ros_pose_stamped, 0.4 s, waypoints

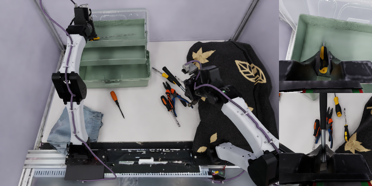R 263 -183 190, 58 41 -70, 58 -81 0, 12. L 607 313 248, 80 16 -58, 19 -98 0, 22. Camera -175 10 948, 50 4 -86, 1 -100 -4
right_pose: {position: {x: 0.2629, y: -0.1833, z: 0.1897}, orientation: {x: -0.879, y: -0.281, z: -0.367, w: 0.116}}
right_gripper: {position: 0.0122}
left_pose: {position: {x: 0.6071, y: 0.3125, z: 0.2482}, orientation: {x: -0.885, y: -0.084, z: -0.455, w: 0.045}}
left_gripper: {position: 0.0220}

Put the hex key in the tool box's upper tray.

right_pose: {position: {x: 0.2630, y: -0.1833, z: 0.1900}, orientation: {x: -0.878, y: -0.281, z: -0.368, w: 0.116}}
right_gripper: {position: 0.0000}
left_pose: {position: {x: 0.6117, y: 0.3128, z: 0.2572}, orientation: {x: -0.877, y: -0.083, z: -0.471, w: 0.046}}
left_gripper: {position: 0.0000}
